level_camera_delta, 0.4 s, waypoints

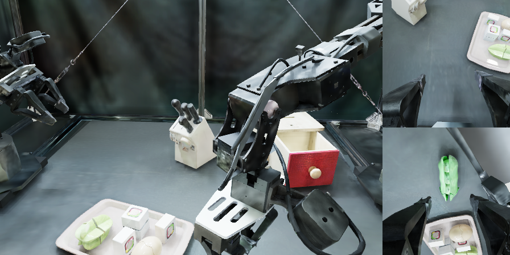R 60 331 317, -1 100 -1, -65 -1 -76, 49. L -285 235 619, 76 65 1, 2 -1 -100, 69. Camera 416, 0 40 92, 100 0 0

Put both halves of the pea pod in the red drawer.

R500540501501498499501 L500500500
